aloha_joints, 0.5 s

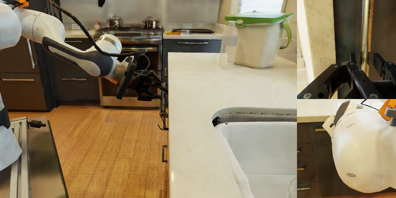R joints -84 -83 105 -133 -60 189 65, 583 85 -77, 76 -50 -42, -34 24 -91, 35. Camera 141 -613 237, 44 82 -38, 88 -47 0
[-1.458, -1.451, 1.829, -2.328, -1.041, 3.306, 1.132, 0.39]

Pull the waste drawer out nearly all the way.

[-1.458, -1.486, 1.827, -2.318, -1.031, 3.321, 1.126, 0.00]
